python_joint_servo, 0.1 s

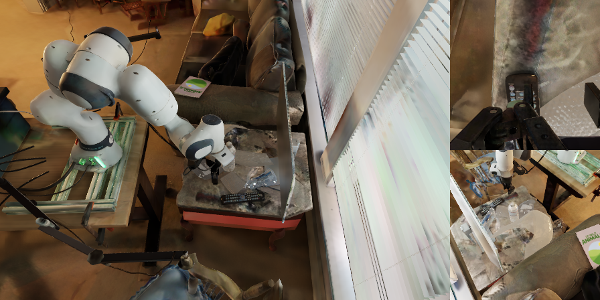R joints -42 37 26 -131 -58 157 37, 485 -88 130, 0 -8 -100, 2 100 -8, 48. Camera 508 -715 1112, 2 63 -78, 100 -3 0
arm.servo_j([-0.735, 0.644, 0.451, -2.281, -1.019, 2.736, 0.645])
arm.gripper.move(0.048)

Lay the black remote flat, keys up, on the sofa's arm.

arm.servo_j([-0.783, 0.841, 0.539, -1.980, -0.860, 2.590, 0.369])
arm.gripper.move(0.060)
